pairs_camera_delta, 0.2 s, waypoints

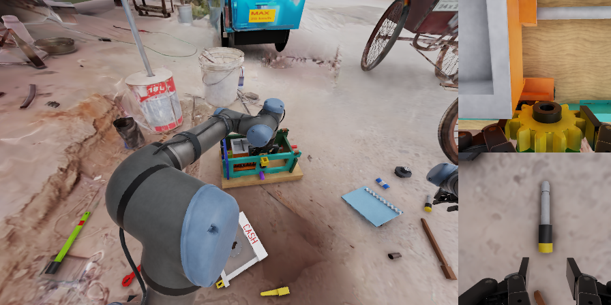R 895 222 668, 18 51 84, 74 49 -46, 40. L 158 37 802, -1 67 74, 99 -8 9, 67. Camera 750, -3 -66 -75

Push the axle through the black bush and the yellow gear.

R: position x=+4 y=+12 z=+22 rotation rx=-0.9 ry=-0.7 rz=+0.6 grip=+1 | L: rotation rx=+0.1 ry=+0.0 rz=+0.0 grip=-40
